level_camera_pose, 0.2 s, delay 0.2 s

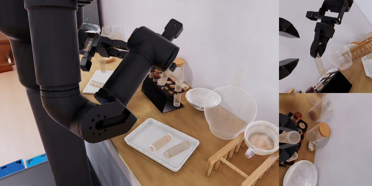R 117 379 823, 32 58 75, 78 29 -55, 28. L -39 339 874, 94 3 -35, 18 82 55, 49. Camera 580, 0 53 85, 100 0 0
R529595456532558575578529445028 L490585468594503465518582555049

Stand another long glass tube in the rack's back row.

R531595441522535591549577459015 L490585468594503465518582555050
